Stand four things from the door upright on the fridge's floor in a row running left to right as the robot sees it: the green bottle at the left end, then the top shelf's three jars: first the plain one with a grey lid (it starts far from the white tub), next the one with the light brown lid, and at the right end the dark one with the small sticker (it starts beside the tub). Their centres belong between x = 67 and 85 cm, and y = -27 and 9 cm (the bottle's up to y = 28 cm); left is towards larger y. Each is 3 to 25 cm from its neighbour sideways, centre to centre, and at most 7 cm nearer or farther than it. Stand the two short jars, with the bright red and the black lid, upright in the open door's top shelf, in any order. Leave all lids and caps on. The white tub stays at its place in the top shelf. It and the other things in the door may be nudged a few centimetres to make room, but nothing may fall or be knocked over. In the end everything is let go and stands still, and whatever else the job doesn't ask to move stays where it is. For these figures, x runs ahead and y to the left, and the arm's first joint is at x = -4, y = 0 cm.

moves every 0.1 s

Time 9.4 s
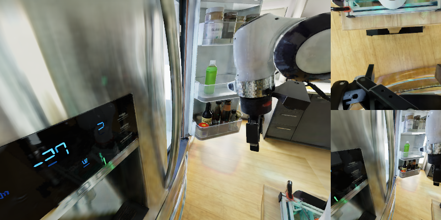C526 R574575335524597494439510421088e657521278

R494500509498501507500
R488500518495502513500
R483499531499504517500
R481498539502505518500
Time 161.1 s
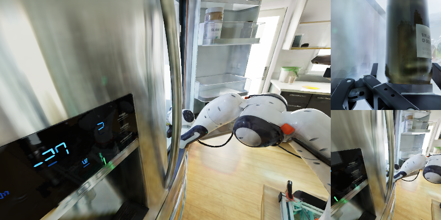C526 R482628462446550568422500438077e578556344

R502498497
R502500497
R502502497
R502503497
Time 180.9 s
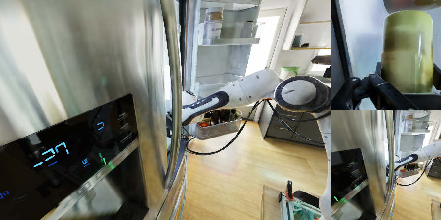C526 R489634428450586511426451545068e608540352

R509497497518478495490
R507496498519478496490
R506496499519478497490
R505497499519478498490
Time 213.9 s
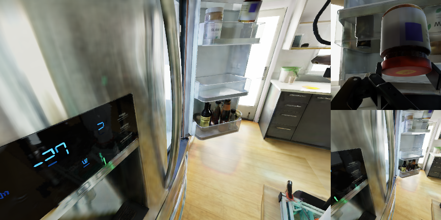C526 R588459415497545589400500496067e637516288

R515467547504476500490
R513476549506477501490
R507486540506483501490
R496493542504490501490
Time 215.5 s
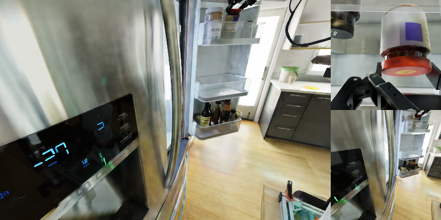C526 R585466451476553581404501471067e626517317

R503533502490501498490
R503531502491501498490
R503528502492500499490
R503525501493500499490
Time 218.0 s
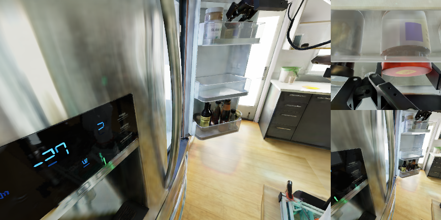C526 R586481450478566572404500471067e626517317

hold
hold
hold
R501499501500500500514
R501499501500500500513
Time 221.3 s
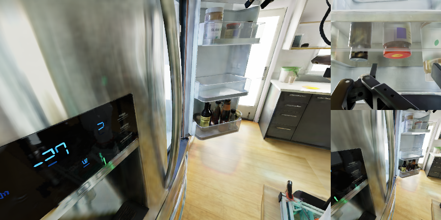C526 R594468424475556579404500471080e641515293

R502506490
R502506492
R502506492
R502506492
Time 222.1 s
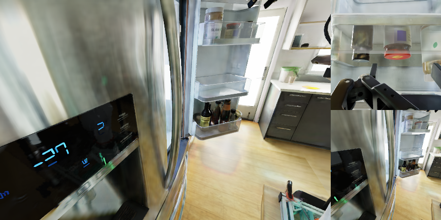C526 R596469421476555580404500471080e644516289

R497504503
R498501503
R499498503
R500497502
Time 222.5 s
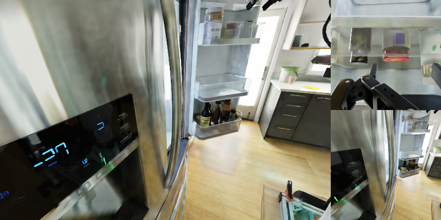C526 R595470421476555580404500471080e644516288

R501497502
R501497502
R501497502
R501497502
R500497502
R500498502
R499499502
R499499502
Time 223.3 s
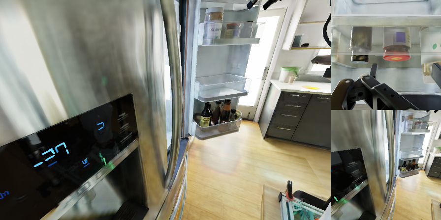C526 R595469421476555580404500471080e644516289

R499500502
R499500502
hold
hold
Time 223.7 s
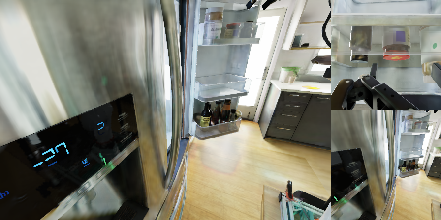C526 R595469422476555580404500471080e644516289

hold
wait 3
R501501499
hold
hold
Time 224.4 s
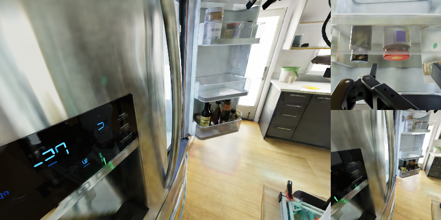C526 R595469422476555580404500471080e644516289

hold
hold
hold
hold
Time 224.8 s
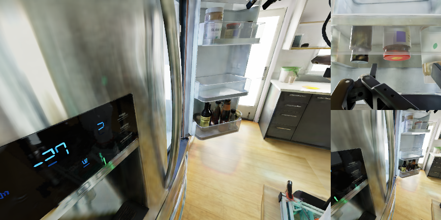C526 R595469422476555580404500471080e644516289

hold
hold
hold
hold
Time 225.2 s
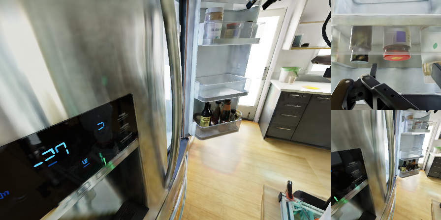C526 R595469422476555580404500471080e644516289

done
